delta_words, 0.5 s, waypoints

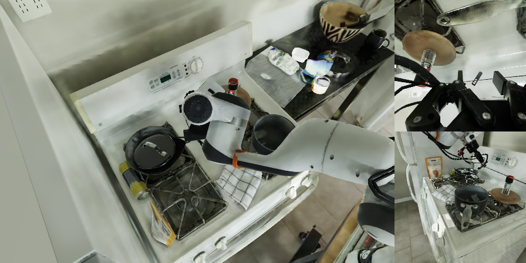R 10 762 599, 3 77 64, -99 10 -7, 54. Camera 950, 0 84 54, 100 0 0

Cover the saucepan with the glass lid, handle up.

R left 112 down 6 near 104 tipnear 13 ccw 35 tipright 3 close 6
